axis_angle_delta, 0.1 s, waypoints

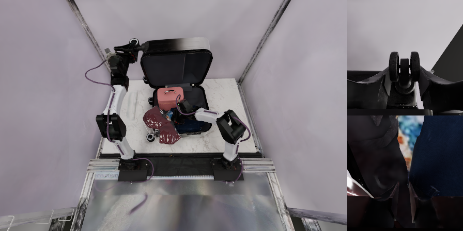R 276 51 80, 19 65 -74, 6 -76 -65, 21. L 561 249 494, 95 -15 26, -26 -2 96, 47. Camera -169 13 963, 50 3 -87, 0 -100 -3

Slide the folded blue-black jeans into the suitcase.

right position: -0.4 -2.9 3.8; rotation: -0.38 0.64 -0.67 1.2; gripper: 2.3
left position: -0.1 0.0 0.2; rotation: 0.90 -0.35 -0.25 0.2; gripper: 3.7
